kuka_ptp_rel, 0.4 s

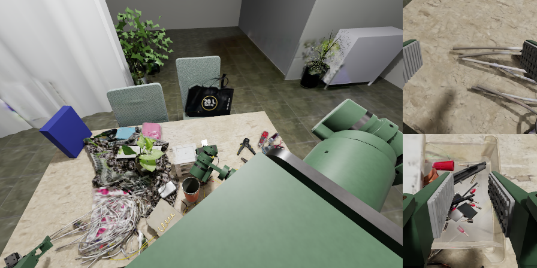R joints 101 -109 73 83 -44 -77 -133, 518 -411 147, 48 -35 -80, -49 -87 8, 34. L joints -79 -90 105 -100 18 45 -21, 608 417 126, 73 0 -69, 0 -100 0, 85. Torso joints 319. Base. Head -40 49. Camera 102 -41 920, 51 -43 -75, -64 -77 0

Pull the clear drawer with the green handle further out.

R: PTP_REL {A1 -0.50, A2 0.51, A3 -0.56, A4 -0.45, A5 -1.34, A6 0.04, A7 0.29}
R: GRIP(36.2)
SET_base({forward 0.2, left 0.0, turn_left 0.04})
